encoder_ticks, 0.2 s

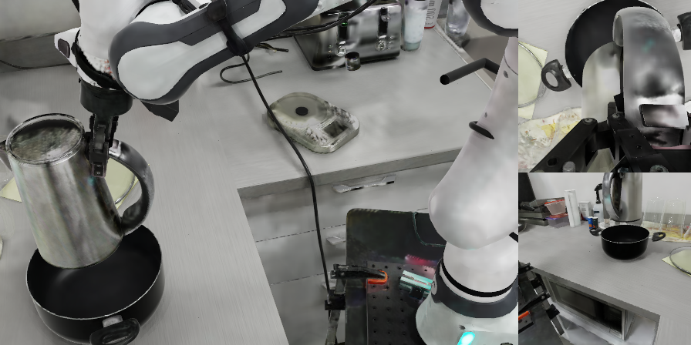R joints -46 -2 40 -122 5 134 -17, 592 -44 352, 22 3 -97, -15 99 0, 39. Camera 270 659 991, 8 -74 -67, -99 -11 0
1529,2027,2505,657,2101,3577,1858,39

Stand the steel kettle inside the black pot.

1535,2095,2507,620,2045,3676,1896,0
